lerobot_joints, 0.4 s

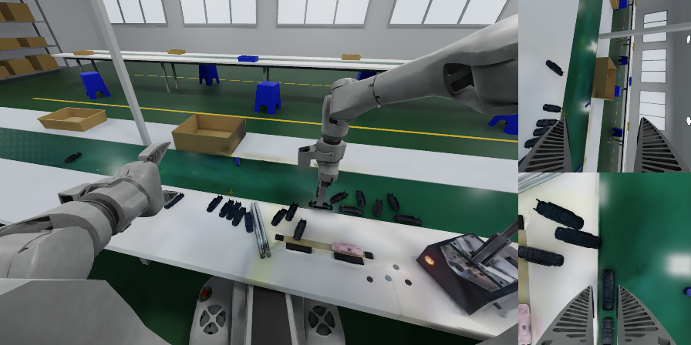R joints 17 -23 -129 -70 50 -42 53, 330 -191 46, 0 -1 -100, 98 -19 0, 40. L joints 127 -10 -8 -168 -97 10 55, 186 251 278, 94 0 -33, 33 3 94, 119. Base. Camera -236 26 577, 81 1 -59, 1 -100 0
{"right_j1.pos": 16.8, "right_j2.pos": -23.2, "right_j3.pos": -129.1, "right_j4.pos": -69.6, "right_j5.pos": 50.2, "right_j6.pos": -41.5, "right_j7.pos": 52.5, "right_grip.pos": 34, "left_j1.pos": 126.6, "left_j2.pos": -10.4, "left_j3.pos": -8.1, "left_j4.pos": -167.8, "left_j5.pos": -96.5, "left_j6.pos": 10.3, "left_j7.pos": 55.0, "left_grip.pos": 99, "forward.pos": 0.0, "left.pos": 0.0, "turn_left.pos": 0.0}

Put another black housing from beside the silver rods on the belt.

{"right_j1.pos": 18.2, "right_j2.pos": -19.0, "right_j3.pos": -130.0, "right_j4.pos": -75.0, "right_j5.pos": 43.1, "right_j6.pos": -38.4, "right_j7.pos": 54.7, "right_grip.pos": 37, "left_j1.pos": 126.6, "left_j2.pos": -10.4, "left_j3.pos": -8.1, "left_j4.pos": -167.8, "left_j5.pos": -96.5, "left_j6.pos": 10.3, "left_j7.pos": 55.0, "left_grip.pos": 99, "forward.pos": 0.0, "left.pos": 0.0, "turn_left.pos": 0.0}
